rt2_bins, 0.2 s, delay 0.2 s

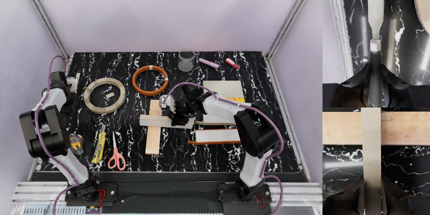R 300 -25 54, 2 70 -72, 100 -4 -1, 22. L 352 460 66, 38 28 -88, 2 -96 -29, 19. Camera -174 7 949, 52 2 -85, 1 -100 -2

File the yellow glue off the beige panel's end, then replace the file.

0 128 128 128 128 128 128 255 128 106 129 105 118 126 255
